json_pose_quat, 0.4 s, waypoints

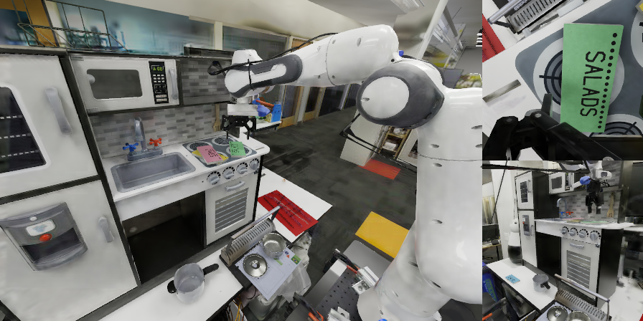R 692 21 579, 9 -3 -100, 51 86 2, 87. Camera 79 524 907, 66 -58 -48, -63 -77 6
{"arm": {"position": [0.692, 0.021, 0.579], "rotation": [0.047, 0.267, 0.963, -0.005], "gripper": 0.087}}

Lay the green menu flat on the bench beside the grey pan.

{"arm": {"position": [0.695, 0.017, 0.529], "rotation": [0.047, 0.280, 0.959, -0.015], "gripper": 0.088}}
